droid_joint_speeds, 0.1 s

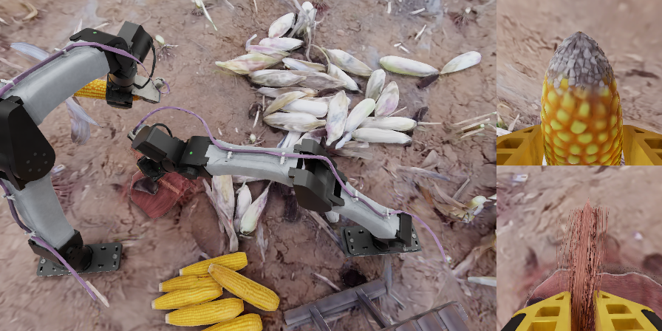R joints 71 149 132 -25 5 26, 234 233 341, 32 67 -68, 73 -62 -27, 11. L joints -24 117 103 -65 -31 71, 430 302 400, 35 40 -85, -93 10 -34, 48. Camera -81 -1 991, 41 -6 -91, -7 -100 4

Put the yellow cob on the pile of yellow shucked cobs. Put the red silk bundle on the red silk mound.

[-0.01, 0.09, 0.17, -0.10, -0.03, 0.02, 0.91, 0.00, 0.00, 0.00, 0.00, 0.00, 0.00, 0.94]
